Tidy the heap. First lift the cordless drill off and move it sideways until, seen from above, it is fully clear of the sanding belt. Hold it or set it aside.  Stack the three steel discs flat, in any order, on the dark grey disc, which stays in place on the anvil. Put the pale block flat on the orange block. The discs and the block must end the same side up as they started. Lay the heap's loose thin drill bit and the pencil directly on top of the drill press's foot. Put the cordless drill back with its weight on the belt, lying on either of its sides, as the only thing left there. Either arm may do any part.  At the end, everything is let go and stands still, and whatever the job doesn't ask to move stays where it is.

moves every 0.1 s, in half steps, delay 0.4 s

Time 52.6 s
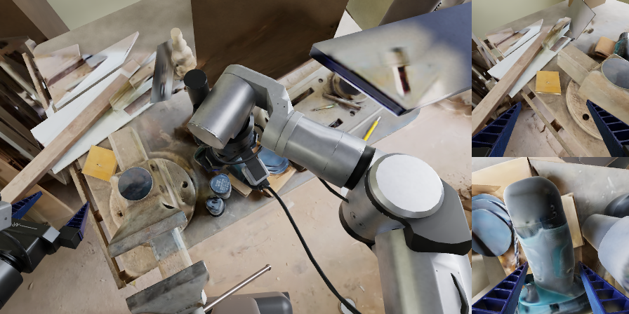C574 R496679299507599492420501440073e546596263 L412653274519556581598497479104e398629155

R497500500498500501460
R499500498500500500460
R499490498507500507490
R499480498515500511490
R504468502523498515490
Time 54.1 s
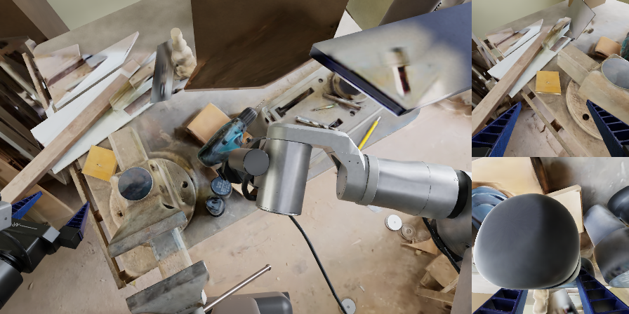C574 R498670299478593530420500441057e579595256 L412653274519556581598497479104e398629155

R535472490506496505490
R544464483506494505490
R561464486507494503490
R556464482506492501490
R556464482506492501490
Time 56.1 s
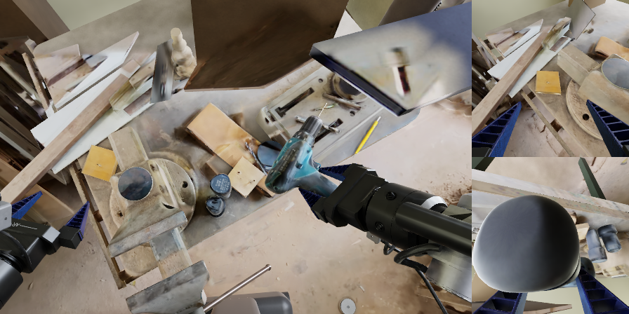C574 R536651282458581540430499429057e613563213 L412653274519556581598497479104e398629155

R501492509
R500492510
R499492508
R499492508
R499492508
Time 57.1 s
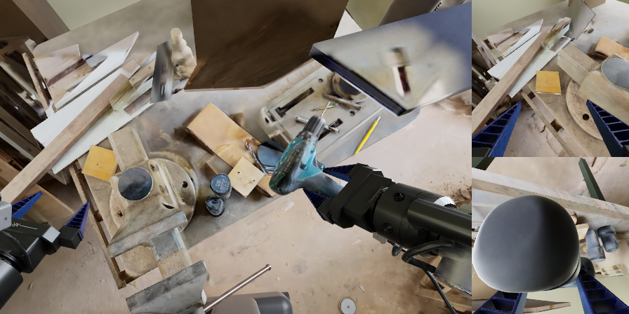C574 R538650282457581540431500428057e613561211 L412653274519556581598497479104e398629155

hold
R499502498e500500500
R497504500e501506504
R494510502499498498490e501514509
R491514504499496498490e503524515
R490516507499496498490e505532514
R493516510e507540513
R495514513e507546507
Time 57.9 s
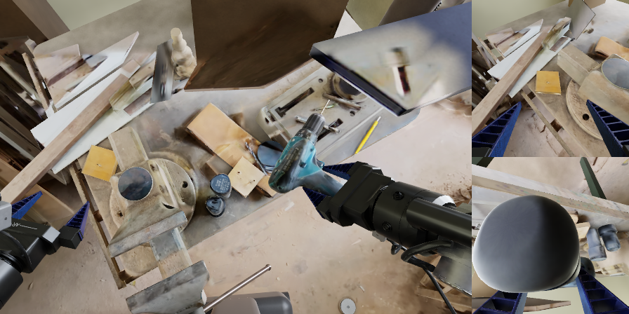C574 R537650282457581541431500427057e613562212 L412653274519556581598497479104e398629155

R503514518497504500490e508550501
R514512520497508500490e510554493
R526510523498512501490e509554481
R539510524500516503490e509552471
R555510522498520501490e508550463
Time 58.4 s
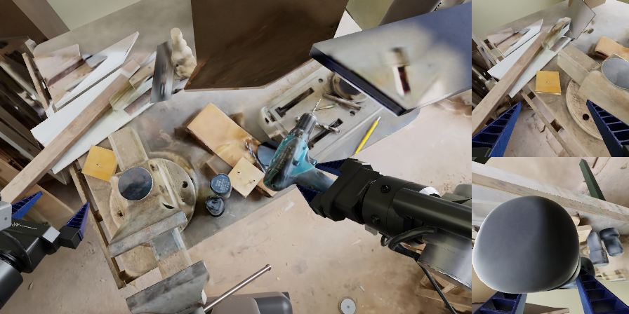C574 R535654285457582539433500426057e614571214 L412653274519556581598497479104e398629155

R569510517499522498490e506544457
R578508513498522497490e505536452
R583508507498522497490e502530452
R583506502498522497490e501522453
R574506496498520497490e501514460
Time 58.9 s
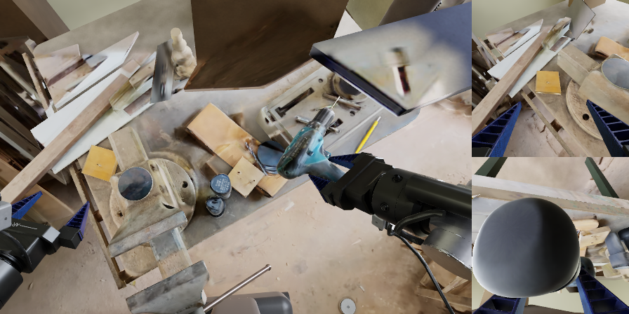C574 R545657290462582543424499435057e616584208 L412653274519556581598497479104e398629155

R555504495498514497490e501510470
R534502496499508498490e500506483
R513500498e500502493
hold
hold
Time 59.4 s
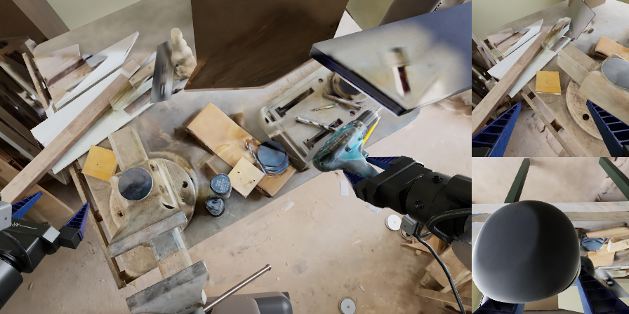C574 R564658291473584547413500450057e617590197 L412653274519556581598497479104e398629155

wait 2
L509494506499504498500e491500511
L532480521498510497500e469496539
L557460538496518498500e445488574
L572446542492526503500e428476603
L567436538491524509500e426458617
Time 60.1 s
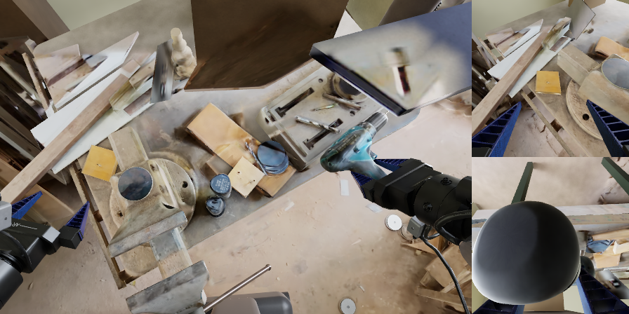C574 R567659291474584547412500452057e617591195 L412653274520556581598496479104e397628157

L548434529489518513500e435442615
L531440520492514516500e449436600
L512448516494506516500e465440574
L503468508497502512500e481460546
L501486504e493484517
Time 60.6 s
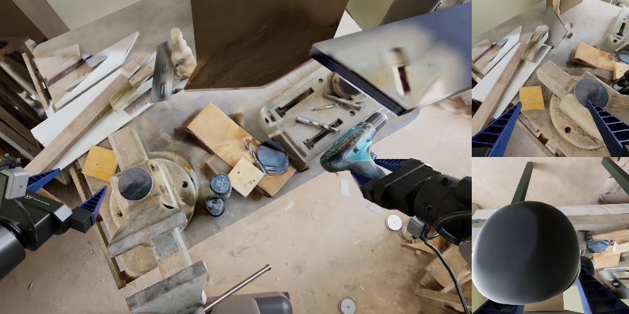C574 R567659291474584547412500452057e617591195 L426641282531562572593495464104e383622177

hold
hold
hold
hold
L502504503499500498500e502504503
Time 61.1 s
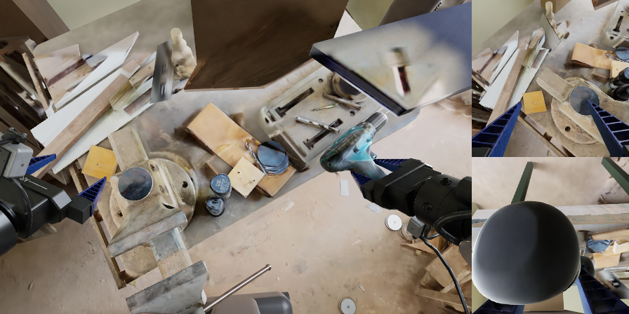C574 R567659291474584547412500452057e617591195 L429633284528568568591503460104e376612192

L507510513497498492500e509516513
L519522526492496486500e519530530
L534534537488498484500e529538551
L557544545484500482500e542542569
L581554548479504481500e553542585
L609560545476510483500e567538597
L633564538473516490500e580528605
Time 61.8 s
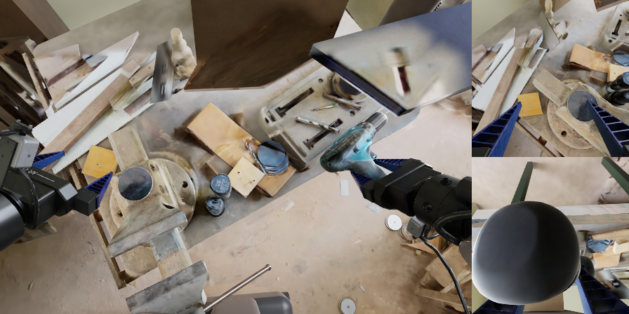C574 R567659291474584547412500452057e617591195 L432636288531568566592495461104e379616197

L653564525473522497500e592514609
L663560511475526506500e601500607
L659554495477528516500e609486601
L646548484483530524500e611472590
L624542478488530531500e609464577
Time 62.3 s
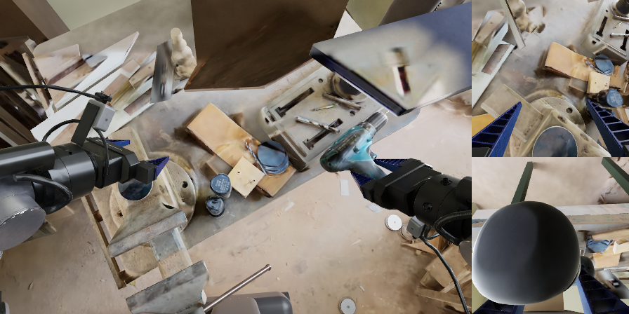C574 R567659291474584547412500452057e617591195 L458651298545576547587475457104e396625219

L597536477494526536500e602460560
L572528480500522534500e590460544
L551520486504518529500e574464531
L531514492505512524500e556472519
L516506498503506515500e534482510
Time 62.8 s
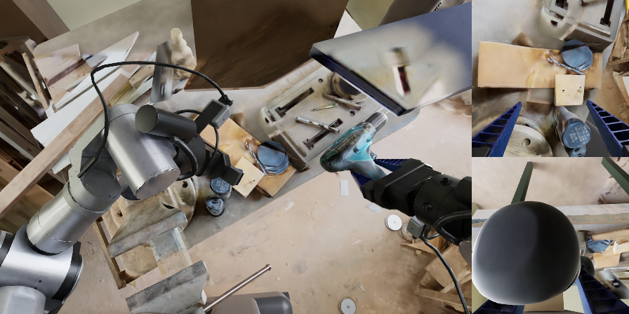C574 R567659291474584547412500452057e617591195 L495664296537590523578483440104e422620242

L504502499502502506500e515492504
hold
hold
hold
hold
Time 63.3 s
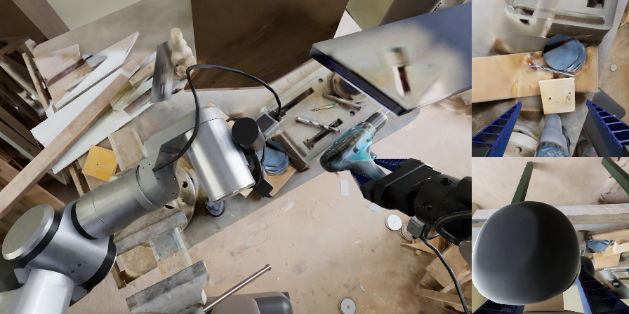C574 R567659291474584547412500452057e617591195 L504668293521595521573500431104e438613249

L503512498497498502493
L507524495493494505493
L508528497493492505500
L506520498495494503500e507478510
L506522498497496502500e504476512
L501524504499496506500
L502528499496496505500
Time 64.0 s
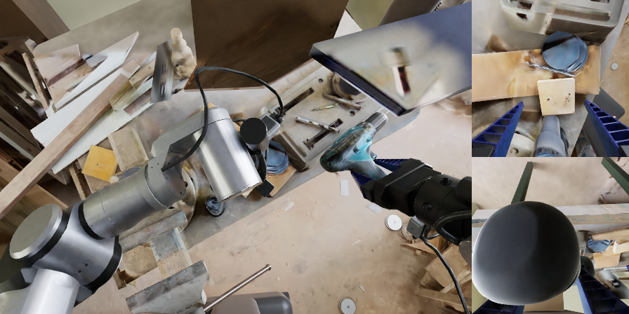C574 R567659291474584547412500452057e617591195 L505671292518596519574500433097e440613249

L506524498497496502500
L503526500
L502528499e497496502
L500522497e495490503
L498508504
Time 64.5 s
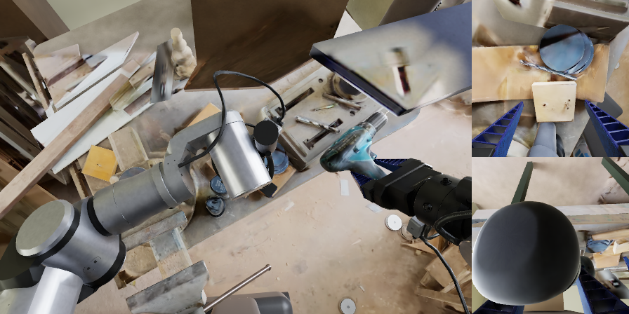C574 R567659291474584547412500452057e617591195 L506678292514598517577500437097e443611250

hold
L501500502502500499460
L503500500502500499460
L500500500500500500460
L500500500500500500460
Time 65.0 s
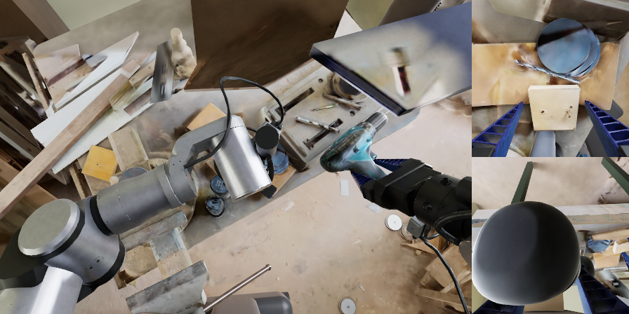C574 R567659291474584547412500452057e617591195 L506682292513598516578500437097e443610250

L500500500500500500460
L500500500500500500460
L501488502
L502476503
L503468505
